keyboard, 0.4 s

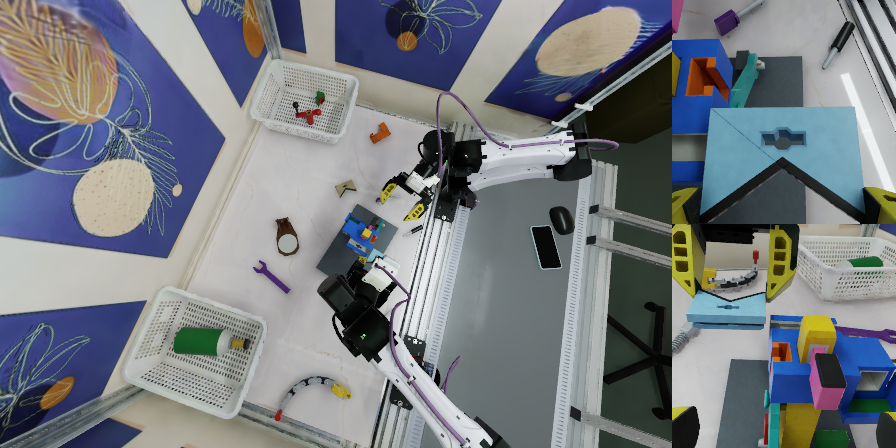R 158 637 190, -61 19 -77, -79 -11 60, 69. L 103 663 34, 36 69 62, 85 3 -53, 62. Camera 847, -1 97 23, 100 1 0

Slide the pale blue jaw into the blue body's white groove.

L> f1 x41
